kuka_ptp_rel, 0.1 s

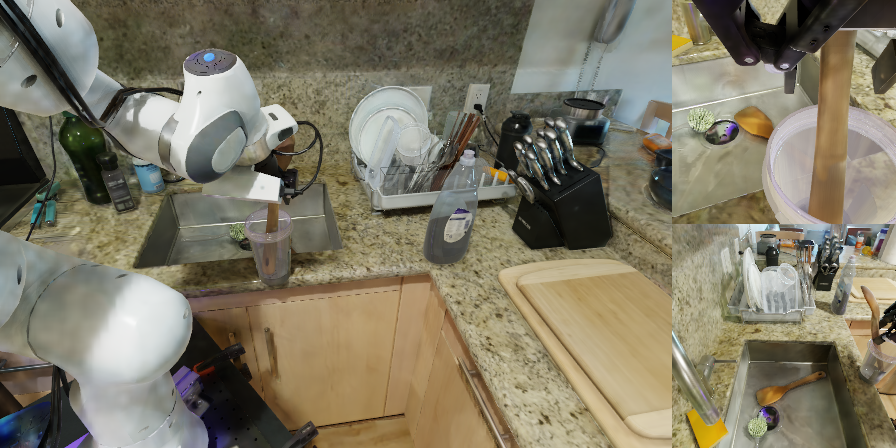R joints 27 -36 -3 -167 9 159 -19, 384 184 340, 38 27 -88, 58 -82 0, 61. Camera 9 -397 739, 57 59 -57, 72 -70 0

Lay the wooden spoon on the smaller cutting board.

PTP_REL {A1 0.00, A2 0.03, A3 -0.02, A4 0.05, A5 0.01, A6 0.00, A7 -0.03}
GRIP(61.6)
